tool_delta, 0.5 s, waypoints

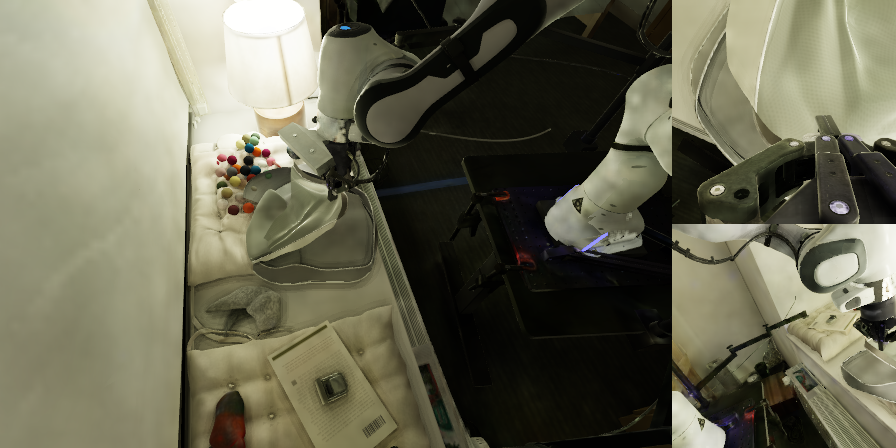R -7 600 472, -9 98 -15, -58 7 81, 0. Camera 756, 0 84 55, 100 0 0

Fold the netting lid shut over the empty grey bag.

R498477378501500501553
